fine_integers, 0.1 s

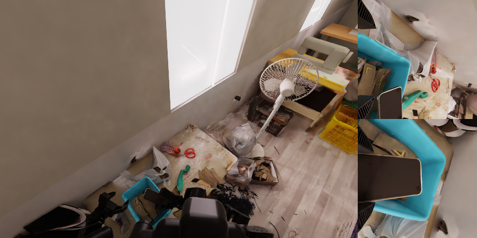R 281 227 212, 22 69 -69, 95 -32 -1, 73. L 260 436 309, 75 -31 -58, -38 -92 0, 94. Camera -62 69 1410, 66 4 -75, 6 -100 0
28101,22686,21201,-20496,-14657,-8737,7336,25965,43632,30885,25951,-5138,13301,9440

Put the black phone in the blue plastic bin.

28036,22794,21054,-20494,-14693,-8752,3222,25965,43632,30885,25951,-5138,13301,9440
